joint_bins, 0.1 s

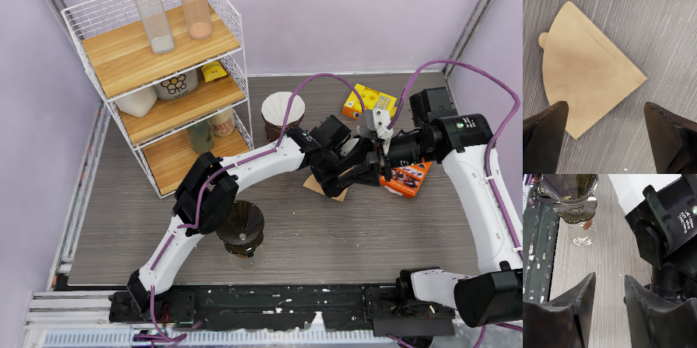R joints 6 70 77 -75 -68 -70, 201 -133 301, 2 94 -34, 100 -1 5, 30. L joints -53 133 111 -36 10 14, 312 -150 58, 16 -52 -84, -94 -34 2, 72. Camera -179 6 958, 50 3 -87, -1 -100 -4

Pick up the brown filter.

128 128 128 128 128 128 90 125 132 129 131 128 127 214
